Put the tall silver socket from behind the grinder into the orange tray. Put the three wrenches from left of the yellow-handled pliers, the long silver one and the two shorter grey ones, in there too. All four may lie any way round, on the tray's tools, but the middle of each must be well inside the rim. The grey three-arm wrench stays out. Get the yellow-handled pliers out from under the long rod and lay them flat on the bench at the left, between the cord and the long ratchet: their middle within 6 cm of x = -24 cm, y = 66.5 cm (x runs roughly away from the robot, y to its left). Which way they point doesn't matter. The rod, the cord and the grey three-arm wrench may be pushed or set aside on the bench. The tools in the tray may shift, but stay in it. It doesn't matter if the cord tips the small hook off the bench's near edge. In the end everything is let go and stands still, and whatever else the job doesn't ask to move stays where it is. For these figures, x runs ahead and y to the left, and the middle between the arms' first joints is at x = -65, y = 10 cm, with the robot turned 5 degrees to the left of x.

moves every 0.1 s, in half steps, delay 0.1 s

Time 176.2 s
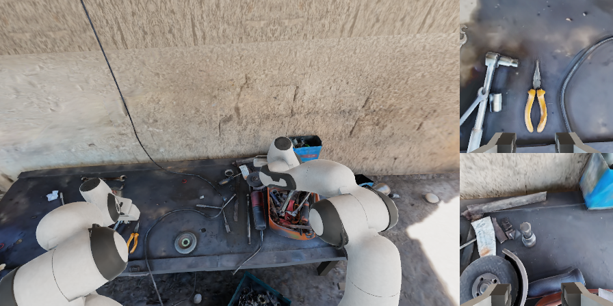C547 R549735446498594535600502499039e578639326 L372737372500600500600500501029e419619287

R485534559512484499500
R487532555510484498500
R490530550510486498500
R492528546510488498500
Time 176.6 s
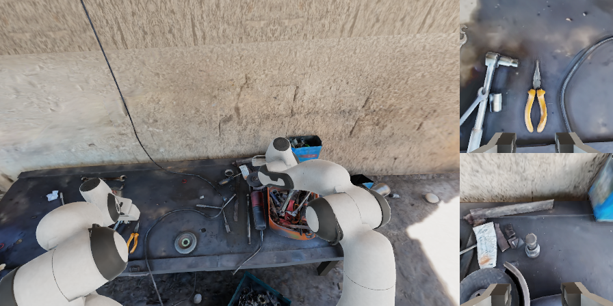C547 R548738451497592538600501506039e577644330 L372737372500600500600500501029e419619287

R492528542510490500500
R494528540508490500500
R494528538508490500500
R494526538508492500500
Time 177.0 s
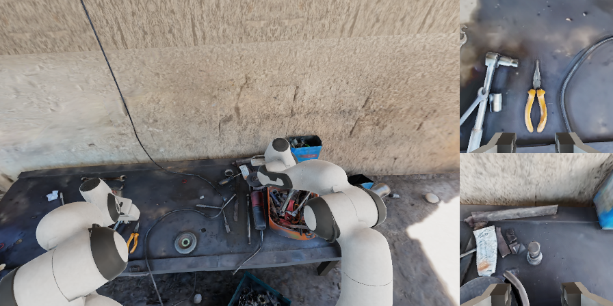C547 R547740454496591541600500510039e577647332 L372737372500600500600500501029e419619287

R496522532506494500500
R497520528506494500500
R499516524504496500500
R499516520504496500500
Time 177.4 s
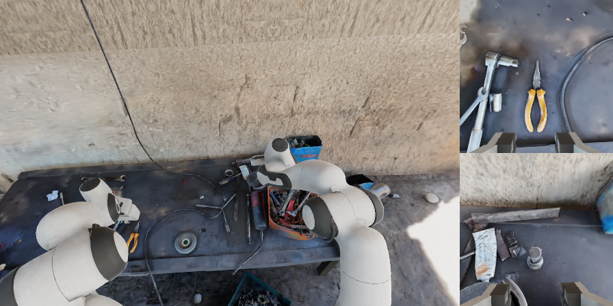C547 R546741456496591542599500511039e577648333 L372737372500600500600500501029e419619287

R499516518504496500500
R499516518
R499516516
R499512514
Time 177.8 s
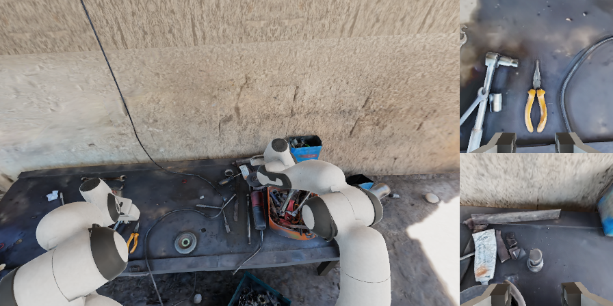C547 R546742457496590542599499512039e577649334 L372737372500600500600500501029e419619287

R502506508
R500500504
R498496500
R498494498
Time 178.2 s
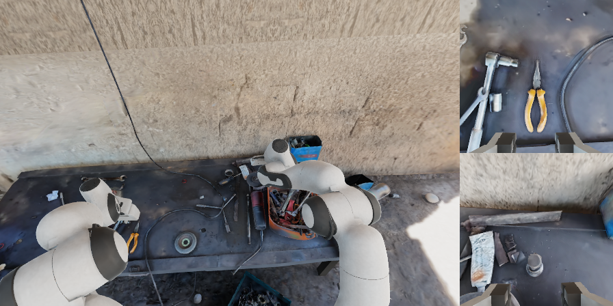C547 R546743459495590543599500513039e577652336 L372737372500600500600500501029e419619287

R498496496
R500498494
R502498494
R502498494
R502498494
R502498494
R502498494
R502498494
R502498494
R502498494
R502498494
R502498494
R502498496
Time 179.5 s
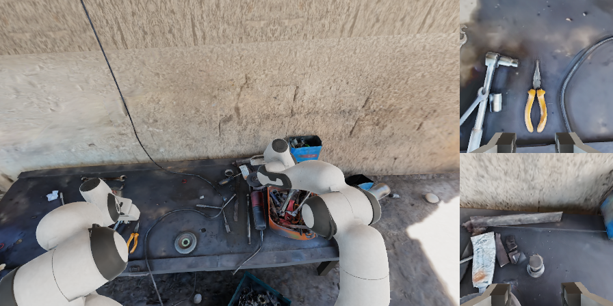C547 R546743459495590543599500513039e577652336 L372737372500600500600500501029e419619287

hold
hold
hold
hold
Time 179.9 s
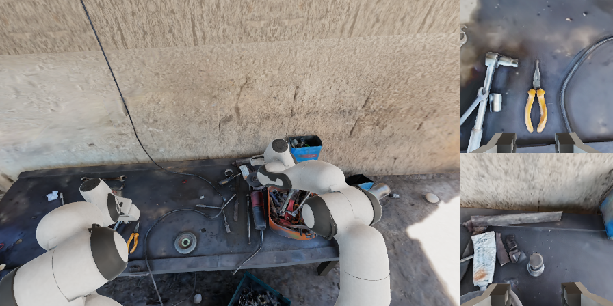C547 R546743459495590543599499513039e577651335 L372737372500600500600500501029e419619287

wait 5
R497522514
R495544526
R492560536
R490570546
R488564549
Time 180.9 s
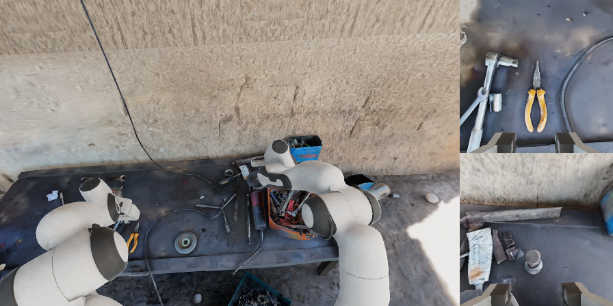C547 R547746459495591542599499513039e577653336 L372737372500600500600500501029e419619287

R487556551
R488546547
R488538543
R490528536
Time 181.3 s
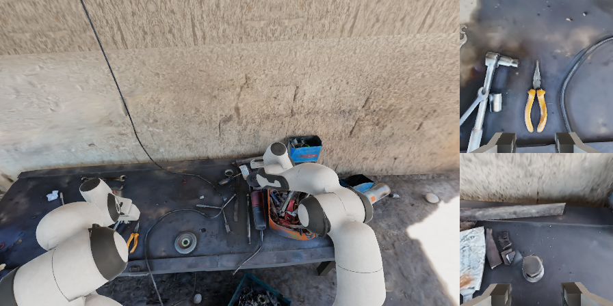C547 R546753462495591542599499513039e577660340 L372737372500600500600500501029e419619287

R490526532
R491526530
R491528530
R490530532
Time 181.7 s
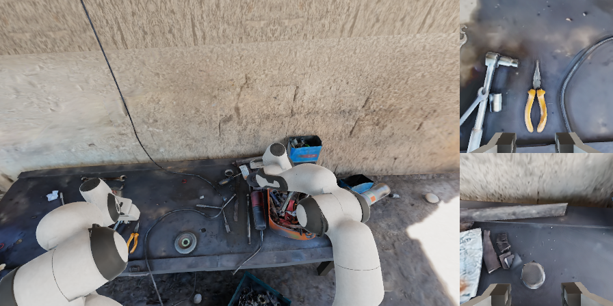C547 R546756464495591542599499513039e576663341 L372737372500600500600500501029e419619287

R490530532
R493524528
R493520526
R493514522
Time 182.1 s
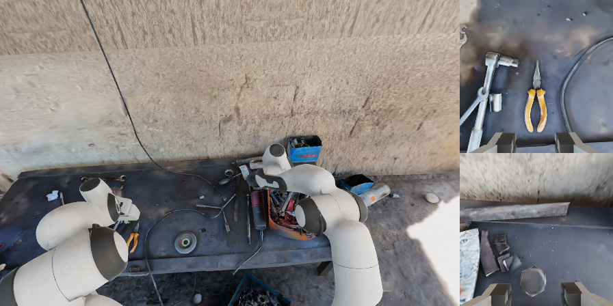C547 R546758465495591542599499513039e576665342 L372737372500600500600500501029e419619287

R493512522
R493512520
R493512520
R493512518
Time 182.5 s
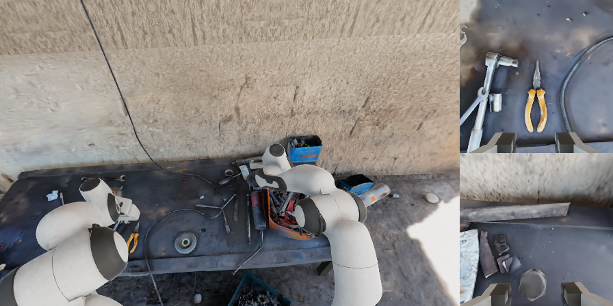C547 R546758466495591542599499513039e576666343 L372737372500600500600500501029e419619287

R495508516
R497502512
R500496506
R500494502
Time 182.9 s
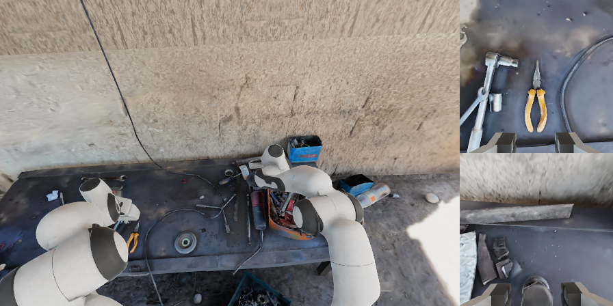C547 R545760468495590543599499513039e575669344 L372737372500600500600500501029e419619287

R500494498
R500496496
R500498494
R500498494
R500498494
R500498494
R500498494
R500498494
R500498496
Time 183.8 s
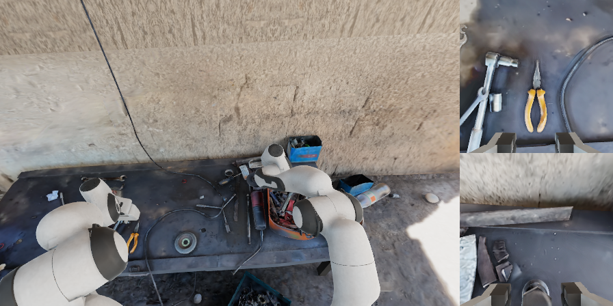C547 R545760468495590544599499513039e575670344 L372737372500600500600500501029e419619287

R500498496
R500498496
R502498496
R502498496
R502498496
R502498496
hold
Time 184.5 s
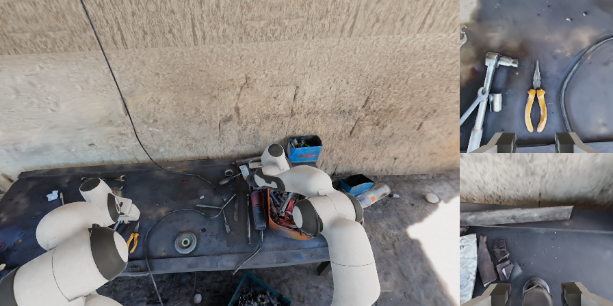C547 R545760468495590543599499513039e575669344 L372737372500600500600500501029e419619287

hold
R502500500500500500462
R500500502500500500462
R500500502500500502478
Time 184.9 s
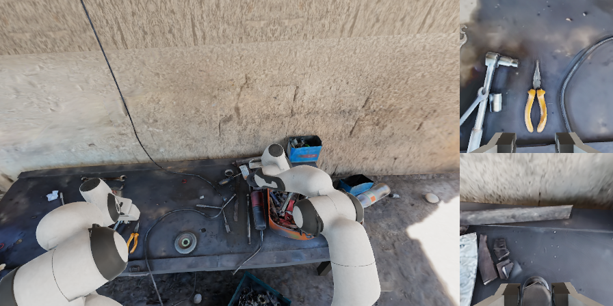C547 R545760468495590543599499513021e575669343 L372737372500600500600500501029e419619287

R500500502500500500483
R500500502500500500483
R500500502500500500483
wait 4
R500472502
R500444502
R500402502
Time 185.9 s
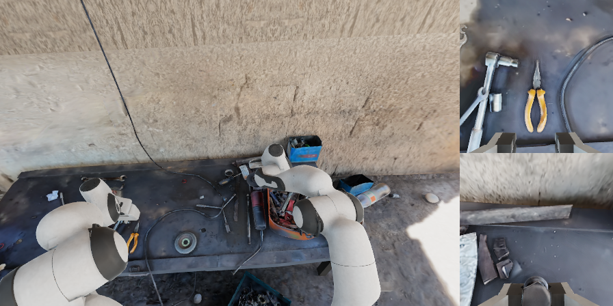C547 R545759468495590543599499513019e575668343 L372737372500600500600500501029e419619287

R498368502
R500348494
R501344486
R512374465490504503490
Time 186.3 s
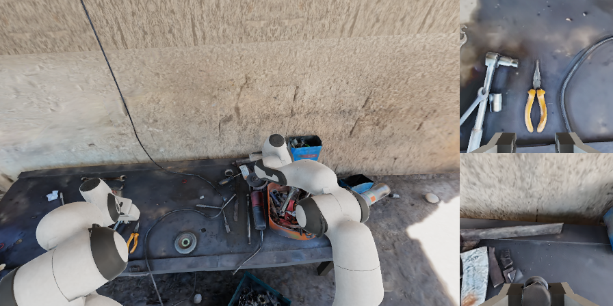C547 R545742469496590543599498512019e576660340 L372737372500600500600500501029e419619287

R523408447478508505490
R534448428466512506490
R540472420460516508490
R544486414456518508490
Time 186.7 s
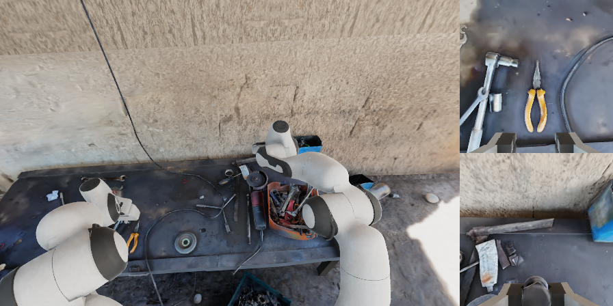C547 R549728462497595531600501508019e578650335 L372737372500600500600500501029e419619287

R546492414456520506490
R544492414456520506490
R542492416456522506490
R538500420456522506490
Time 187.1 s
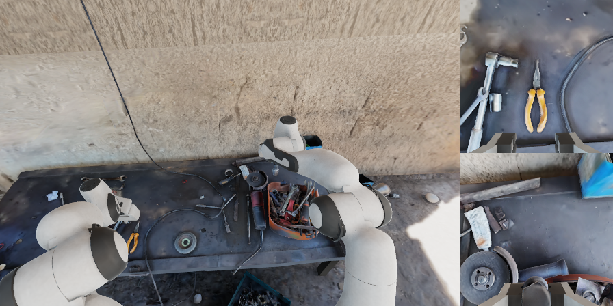C547 R556728449496600506600504498019e581646332 L372737372500600500600500501029e419619287

R532508423458524506490
R523524431458526506490
R517536439456526504490
R507552446456526504490
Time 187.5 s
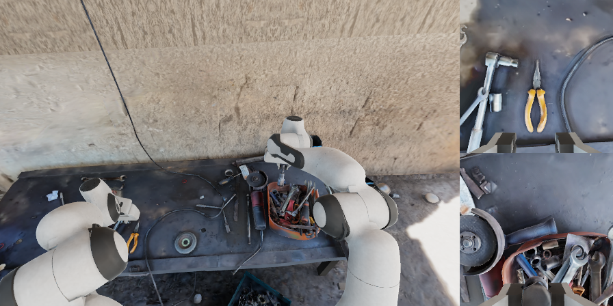C547 R562730436493598482599504488019e583645332 L372737372500600500600500501029e419619287

R500570458456526504490
R497578474458526504490
R497578486460524502490
R500558502472520501490
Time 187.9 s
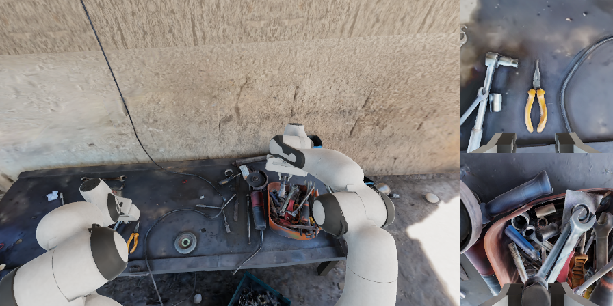C547 R562739425489591459597502477019e584649335 L372737372500600500600500501029e419619287

R499548512486514499490
R501540516494512500490
R501534516498510498490
R501530516500508498490
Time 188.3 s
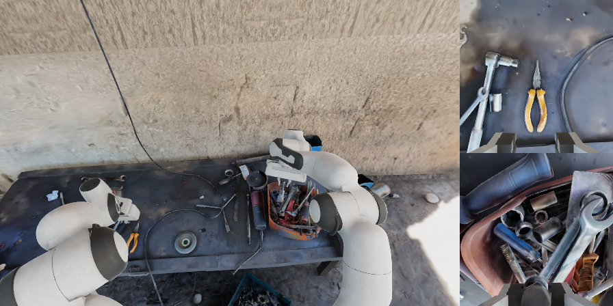C547 R562748423486586451596500474019e585656339 L372737372500600500600500501029e419619287

R501528518502508498490
R501522520502508498490
R501522518502508498490
R501522518504508498490
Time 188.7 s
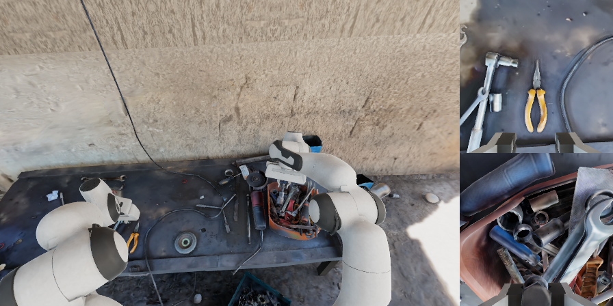C547 R562751422486586450596500473019e585658340 L372737372500600500600500501029e419619287

R501526520504508498490
R503530518504508498490
R503532518502508496490
R503530516502508496490
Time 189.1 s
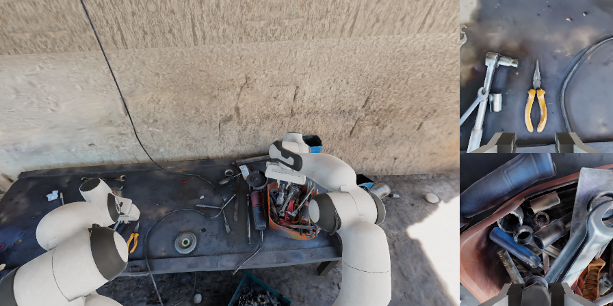C547 R562751423486586451596501473019e585658340 L372737372500600500600500501029e419619287

R503530516502508496490
R503530516502506496490
R503528516502506496490
R503528516502506496490
R503526514502506498490
R503520510
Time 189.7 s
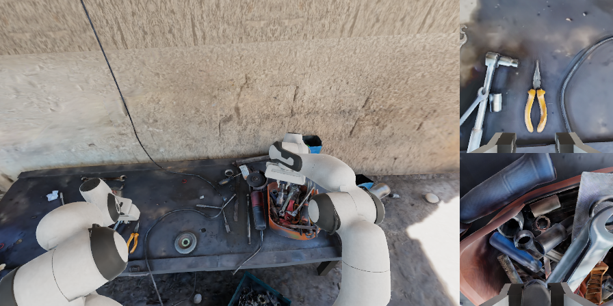C547 R562753424485586452596500471018e585659340 L372737372500600500600500501029e419619287

R504510506
R504500502
R504494500
R504492498
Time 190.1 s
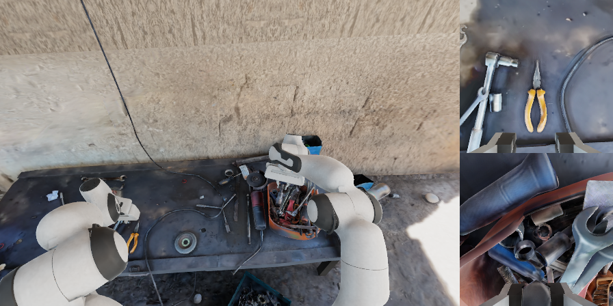C547 R562756425485586452595500469018e585662342 L372737372500600500600500501029e419619287

R504492498
R504492498
R504492498
R504492498
R504492498
R504492498
R504492498
R504492498
R502492496
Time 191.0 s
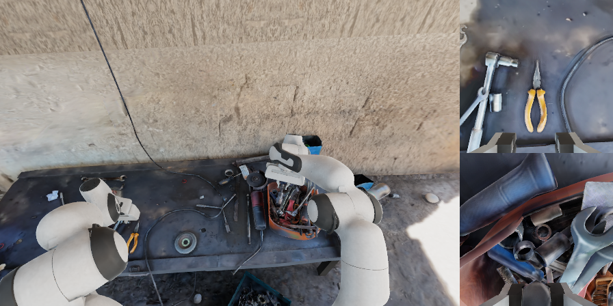C547 R562756425484587452595500469018e585662342 L372737372500600500600500501029e419619287

R500494496
R498494496
R496496496
R496498496
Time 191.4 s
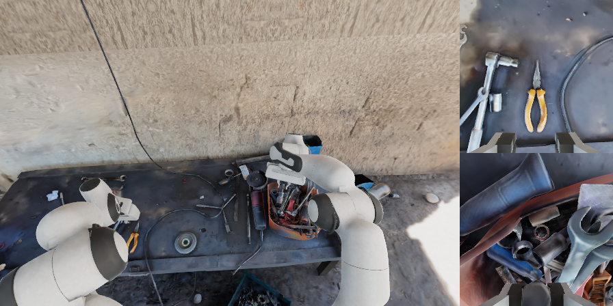C547 R563756425485587452595500470018e585662341 L372737372500600500600500501029e419619287

R496498496
R496500496
R496500498
R496500498
hold
R498500498500500500522
R498500498500500500522
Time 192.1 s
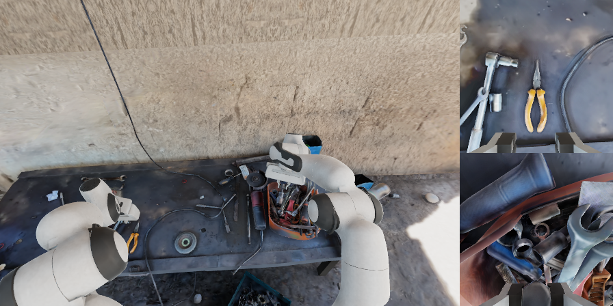C547 R563755425485586452595500470018e585661341 L372737372500600500600500501029e419619287

R498500500500500500521
hold
R500508500
R500510500
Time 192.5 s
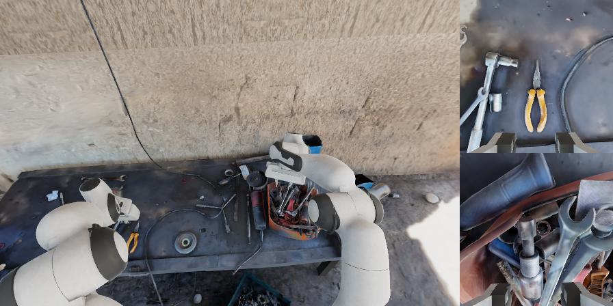C547 R562754425485586452596500471038e585661341 L372737372500600500600500501029e419619287

R500508500
R500506502
R500476504
R500446506
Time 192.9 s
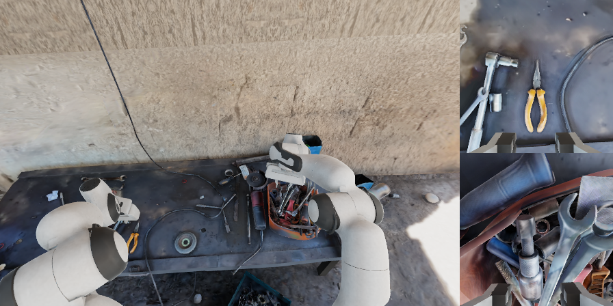C547 R562755424485586451596500471038e585660341 L372737372500600500600500501029e419619287

R500400502
R500362498
R498358492512502497500
R497368486522504493500
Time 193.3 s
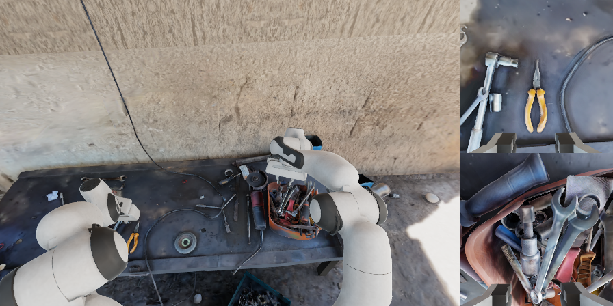C547 R563742425486587453596500472038e585655338 L372737372500600500600500501029e419619287

R495396474535504490500
R496418464541504486500
R498430454545504482500
R501432446547504480500
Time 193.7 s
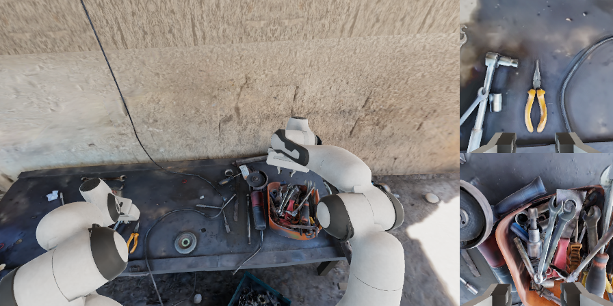C547 R562726425489594469596502471038e584640327 L372737372500600500600500501029e419619287

R503430444549504480500
R505428444551504481500
R506450454535504486500
R508470464520504491500
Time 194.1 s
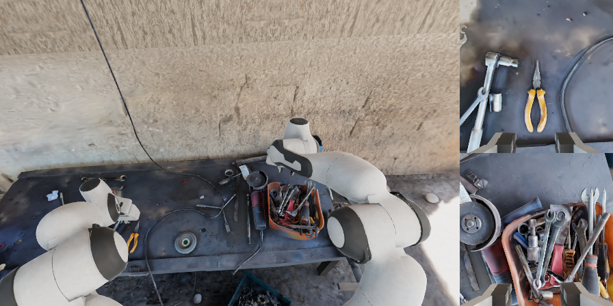C547 R561715420497600493596501472038e583627312 L372737372500600500600500501029e419619287

R509490480508504494500
R510502497504506496500
R508504504504506498500
R506502508504504498500
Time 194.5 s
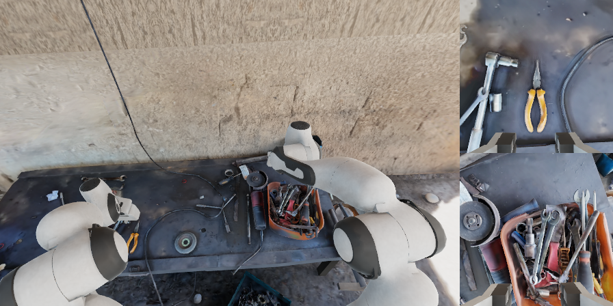C547 R562713415499600499596500472038e583622304 L372737372500600500600500501029e419619287

R502500506
R498500504
R496500502
hold
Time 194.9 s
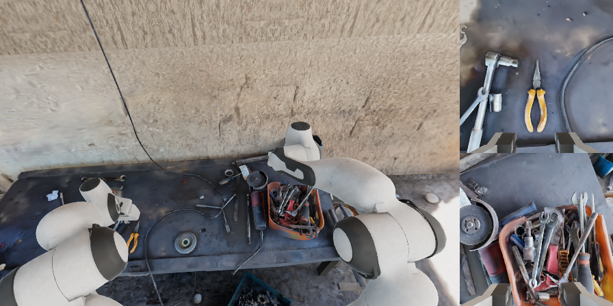C547 R562713416500600500596500470038e583622304 L372737372500600500600500501029e419619287

hold
hold
hold
hold
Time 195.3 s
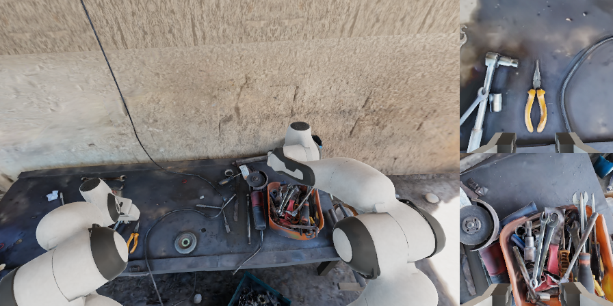C547 R562713416500600500595500470038e583622304 L372737372500600500600500501029e419619287

hold
hold
hold
hold
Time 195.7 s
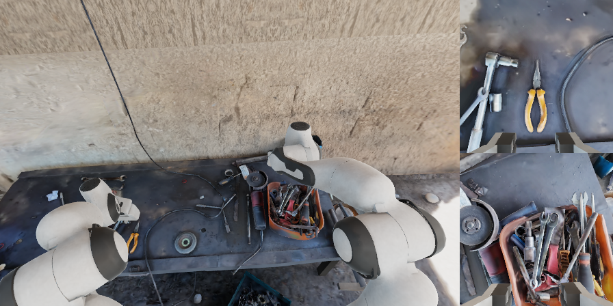C547 R562713416500600500595500470038e583622304 L372737372500600500600500501029e419619287

hold
hold
hold
hold
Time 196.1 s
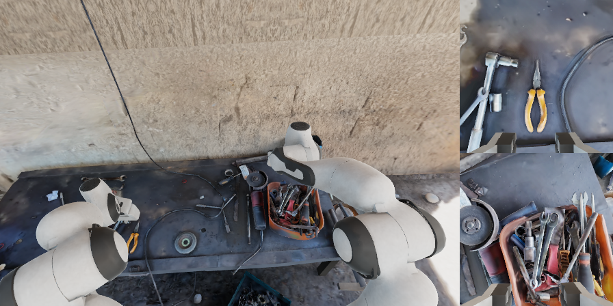C547 R562713416500600500595500470038e583622304 L372737372500600500600500501029e419619287

hold
hold
hold
hold
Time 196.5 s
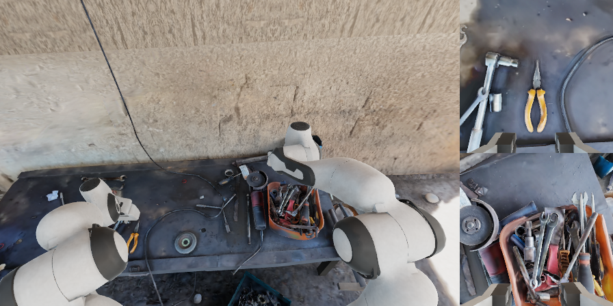C547 R562713416500600500595500470038e583622304 L372737372500600500600500501029e419619287

done
